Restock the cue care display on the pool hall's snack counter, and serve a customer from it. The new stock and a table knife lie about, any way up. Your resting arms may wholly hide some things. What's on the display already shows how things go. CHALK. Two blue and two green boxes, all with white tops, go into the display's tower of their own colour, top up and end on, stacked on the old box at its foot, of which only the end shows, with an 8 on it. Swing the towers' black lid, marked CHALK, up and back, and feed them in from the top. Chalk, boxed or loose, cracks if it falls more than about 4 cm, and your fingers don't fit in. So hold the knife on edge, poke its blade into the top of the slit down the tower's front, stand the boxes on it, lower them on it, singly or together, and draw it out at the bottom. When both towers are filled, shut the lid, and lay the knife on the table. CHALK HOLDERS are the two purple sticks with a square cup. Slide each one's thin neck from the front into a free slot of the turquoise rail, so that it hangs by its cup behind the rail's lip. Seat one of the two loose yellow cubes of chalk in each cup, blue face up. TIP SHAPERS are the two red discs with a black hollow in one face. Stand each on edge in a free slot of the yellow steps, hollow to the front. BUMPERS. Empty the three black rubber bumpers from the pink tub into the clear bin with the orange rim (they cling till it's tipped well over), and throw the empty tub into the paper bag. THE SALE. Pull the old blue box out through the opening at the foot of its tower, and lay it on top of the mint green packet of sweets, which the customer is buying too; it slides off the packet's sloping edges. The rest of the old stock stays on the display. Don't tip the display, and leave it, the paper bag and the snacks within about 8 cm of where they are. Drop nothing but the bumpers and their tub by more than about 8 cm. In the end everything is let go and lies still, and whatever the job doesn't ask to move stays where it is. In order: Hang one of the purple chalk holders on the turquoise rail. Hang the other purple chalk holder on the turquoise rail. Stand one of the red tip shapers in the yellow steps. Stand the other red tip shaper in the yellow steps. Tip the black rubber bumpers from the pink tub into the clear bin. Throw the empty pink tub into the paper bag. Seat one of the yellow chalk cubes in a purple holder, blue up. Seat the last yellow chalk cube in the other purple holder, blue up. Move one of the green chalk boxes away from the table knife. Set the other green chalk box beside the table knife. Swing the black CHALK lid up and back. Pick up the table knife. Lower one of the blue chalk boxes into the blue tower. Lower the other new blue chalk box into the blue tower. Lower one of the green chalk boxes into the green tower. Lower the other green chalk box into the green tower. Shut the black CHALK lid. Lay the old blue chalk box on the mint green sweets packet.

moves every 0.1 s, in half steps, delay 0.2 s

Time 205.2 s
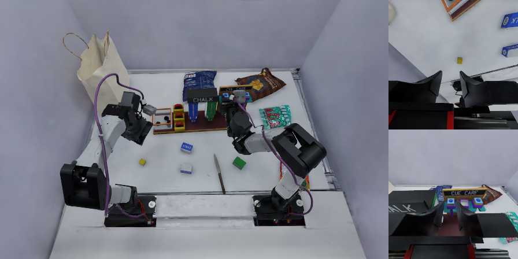C561 R540690402497488599600501504032 L441708355502597524590509457047

L503572441457504512500
L502560448462502512500
L500558449464502511500
L499556450465500509500
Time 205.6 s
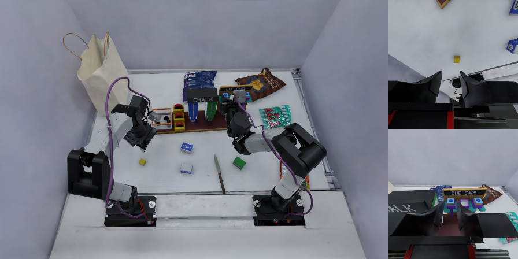C561 R540690402497488599600501504032 L443717351499599510587506452047

L495548456470498508500
L495542459474498507500
L495538459475498508500
L495536456475500508500
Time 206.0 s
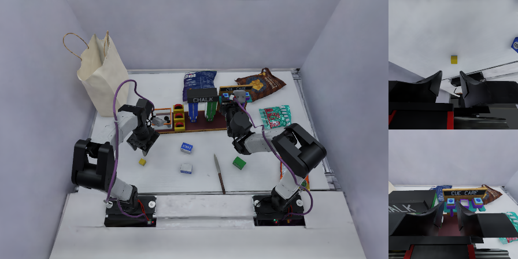C561 R540690402497488599600501504032 L444722349497600502587504450047

L495536456474498507500
L493536456474498507500
L491530457477498507500
L493524458478498506500
